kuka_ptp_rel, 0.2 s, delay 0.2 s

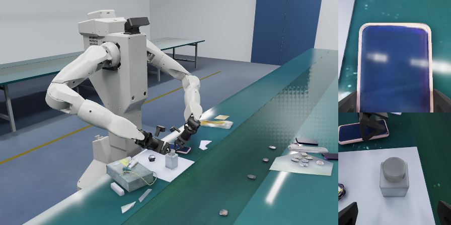R joints -50 -70 82 97 -42 3 46, 497 -232 150, 6 80 -60, 100 -7 0, 84. L joints 50 31 -85 -84 -10 -29 85, 415 40 26, -49 -8 -87, -17 99 1, 78. Camera 1376 -1436 904, -54 77 -34, 82 57 0

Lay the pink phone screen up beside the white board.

R: GRIP(85.1)
L: PTP_REL {A1 1.72, A2 -0.26, A3 -2.79, A4 0.71, A5 0.74, A6 -0.12, A7 -1.84}
L: GRIP(71.3)
